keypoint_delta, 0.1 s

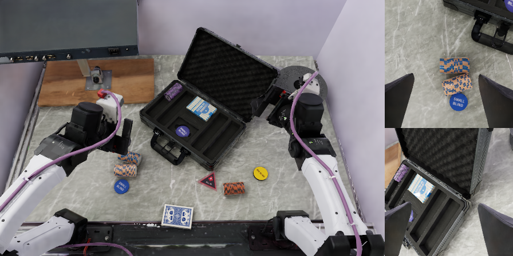R 240 735 518, -18 38 91, 88 47 -2, 87. L -210 783 436, 24 67 70, 95 0 -33, 87. Camera 958, 2 86 51, 100 -2 0

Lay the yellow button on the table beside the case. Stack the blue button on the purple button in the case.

R502523476499534490510512488 L501523477499500501496507493
